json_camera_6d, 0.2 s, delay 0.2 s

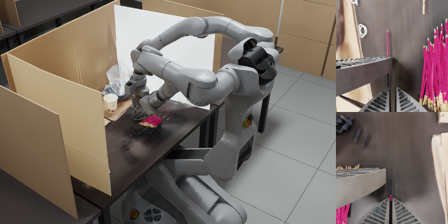R -161 5 2138, -7 86 50, -81 -34 48, 0. L -170 25 2090, -58 43 69, 56 83 -4, 7. Camera 1230, 0 -83 -56
{"right": {"position": [-0.161, 0.005, 2.138], "rotation": [-0.583, 0.373, -0.722, -0.810, -0.342, 0.476], "gripper": 0.000}, "left": {"position": [-0.170, 0.025, 2.090], "rotation": [0.590, -0.366, 0.720, 0.562, 0.826, -0.041], "gripper": 0.007}}

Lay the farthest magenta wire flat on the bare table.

{"right": {"position": [-0.171, -0.003, 2.141], "rotation": [-0.590, 0.414, -0.693, -0.801, -0.410, 0.436], "gripper": 0.000}, "left": {"position": [-0.180, 0.031, 2.041], "rotation": [0.629, -0.347, 0.696, 0.605, 0.781, -0.157], "gripper": 0.018}}
